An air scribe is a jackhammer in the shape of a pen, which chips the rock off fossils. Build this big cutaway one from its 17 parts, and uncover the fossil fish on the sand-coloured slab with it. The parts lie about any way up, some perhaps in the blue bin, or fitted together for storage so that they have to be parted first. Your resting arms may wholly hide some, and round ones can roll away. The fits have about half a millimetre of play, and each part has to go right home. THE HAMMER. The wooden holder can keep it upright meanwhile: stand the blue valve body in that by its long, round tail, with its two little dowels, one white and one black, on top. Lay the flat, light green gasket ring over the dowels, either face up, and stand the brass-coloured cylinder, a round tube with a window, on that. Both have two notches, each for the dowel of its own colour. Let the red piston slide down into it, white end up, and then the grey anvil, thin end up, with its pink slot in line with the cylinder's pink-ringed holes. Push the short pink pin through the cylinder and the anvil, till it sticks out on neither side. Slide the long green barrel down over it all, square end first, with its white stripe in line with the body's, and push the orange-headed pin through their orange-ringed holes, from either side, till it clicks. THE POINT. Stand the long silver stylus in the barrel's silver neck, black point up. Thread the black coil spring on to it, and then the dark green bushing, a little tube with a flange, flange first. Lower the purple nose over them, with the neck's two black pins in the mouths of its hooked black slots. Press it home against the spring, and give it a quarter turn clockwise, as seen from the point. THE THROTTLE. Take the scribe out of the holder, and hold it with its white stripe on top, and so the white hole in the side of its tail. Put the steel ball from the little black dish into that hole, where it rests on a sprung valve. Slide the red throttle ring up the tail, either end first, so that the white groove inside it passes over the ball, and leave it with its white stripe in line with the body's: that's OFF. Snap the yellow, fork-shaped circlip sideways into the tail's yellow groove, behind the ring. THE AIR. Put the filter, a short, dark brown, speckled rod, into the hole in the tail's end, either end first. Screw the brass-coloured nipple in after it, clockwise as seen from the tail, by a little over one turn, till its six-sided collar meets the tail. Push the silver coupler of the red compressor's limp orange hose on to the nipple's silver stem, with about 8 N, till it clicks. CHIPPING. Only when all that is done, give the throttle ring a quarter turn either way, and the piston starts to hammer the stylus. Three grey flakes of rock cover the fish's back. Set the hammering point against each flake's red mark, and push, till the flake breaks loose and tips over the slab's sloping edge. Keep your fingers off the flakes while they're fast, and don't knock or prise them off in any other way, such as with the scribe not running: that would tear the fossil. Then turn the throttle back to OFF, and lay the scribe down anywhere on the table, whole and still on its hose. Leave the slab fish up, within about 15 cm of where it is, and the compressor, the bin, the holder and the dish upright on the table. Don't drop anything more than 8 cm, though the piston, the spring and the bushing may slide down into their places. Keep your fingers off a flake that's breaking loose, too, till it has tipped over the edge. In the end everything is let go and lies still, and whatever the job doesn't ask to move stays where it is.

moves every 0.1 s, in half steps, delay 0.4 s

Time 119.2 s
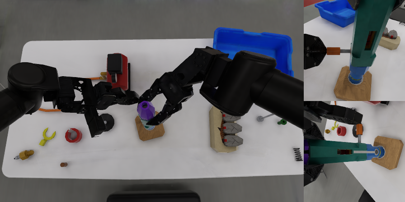C575 R490653278442572463553499415046e584581241 L485677299573567514441572463000e402591235

L507498486
L507498486
L505498490
L503498492
L503498492
